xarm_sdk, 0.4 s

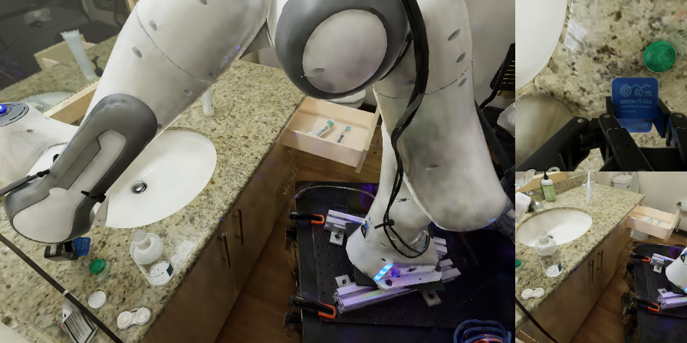R -79 691 48, -5 16 -99, -96 -29 0, 39. Camera -356 276 608, 68 4 -73, 6 -100 0
arm.set_servo_cartesian([-79.0, 690.8, 48.4, 179.9, 9.8, -73.0])
arm.set_gripper_position(377)

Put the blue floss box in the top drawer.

arm.set_servo_cartesian([-62.6, 671.4, 88.4, 179.9, 9.8, -73.1])
arm.set_gripper_position(2)
